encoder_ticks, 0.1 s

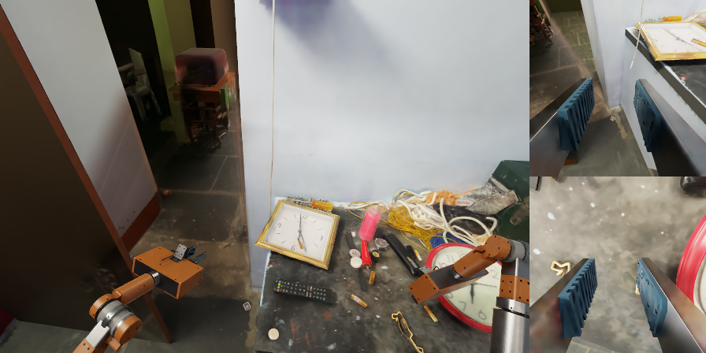R joints 117 -78 -69 -95 9 117 -37, 430 -449 75, 17 6 -98, 30 -95 -1, 32. L joints -84 -82 122 -118 4 47 -9, 530 209 126, 79 -40 -47, -45 -89 0, 33. Torso joints 232. Base. Camera 55 2 774, 80 0 -60, 0 -100 0
3379,1161,1263,962,2148,3377,1626,32,1093,1119,3431,701,2093,2587,1951,33,232,0,0,2048

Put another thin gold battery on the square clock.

3357,1189,1298,941,2164,3389,1619,33,1093,1119,3431,701,2093,2587,1951,32,232,0,0,2048
